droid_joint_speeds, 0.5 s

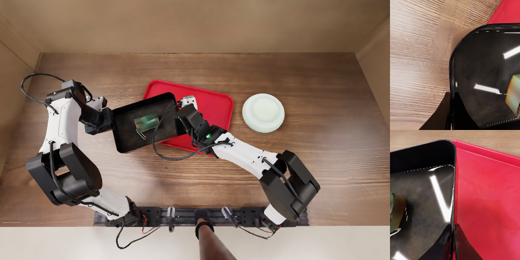R joints 45 103 63 -2 10 27, 363 78 118, 64 40 -65, 33 -91 -24, 4. L joints 22 105 83 -69 14 5, 321 340 111, 8 -23 -97, 31 -92 25, 3. Camera 29 20 866, 35 0 -94, 0 -100 0

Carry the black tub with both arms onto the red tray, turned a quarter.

[-0.12, -0.18, -0.21, 0.01, 0.13, 0.10, 1.00, -0.32, 0.25, 0.35, -0.09, 0.00, -0.02, 1.00]
